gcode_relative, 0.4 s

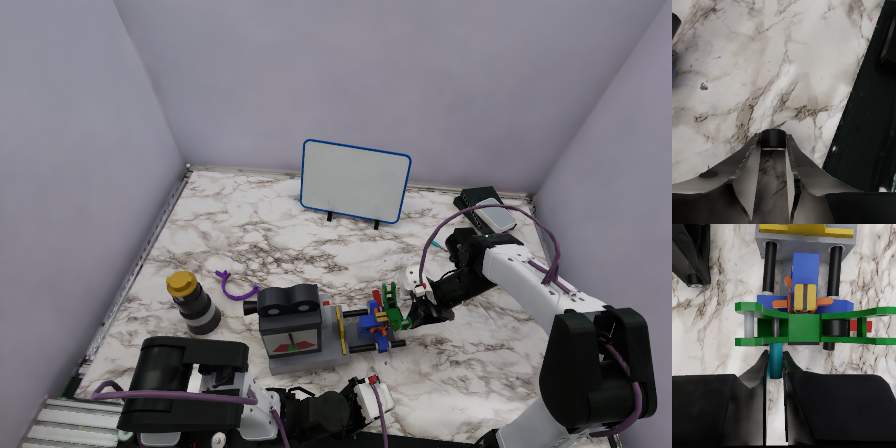R 247 -148 114, -25 72 -65, 95 33 0, 11. L 96 -88 20, 39 -84 -38, -91 -42 0, 21. Camera -77 5 810, 63 4 -78, 9 -100 3

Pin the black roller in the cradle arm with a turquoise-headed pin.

T1 G91 G1 X2.6 Y-7.1 Z0.8 A0.4 B0.1 C0.2 S0.0
T2 G91 G1 X0.0 Y0.0 Z0.0 A0.0 B0.0 C0.0 S9.4
